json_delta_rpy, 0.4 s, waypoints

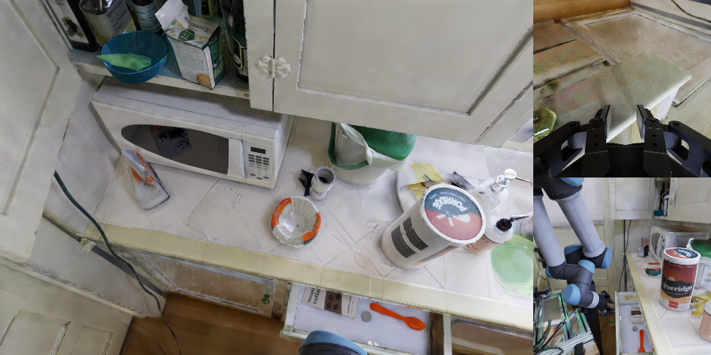R 117 -189 -98, 71 25 -66, 34 70 62, 30. Camera 145 3 883, 46 -13 -88, -26 -97 0

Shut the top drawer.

{"arm": {"position": {"x": 22.9, "y": -11.2, "z": 0.0}, "rotation": {"roll": -0.1, "pitch": -0.2, "yaw": -0.1}}}
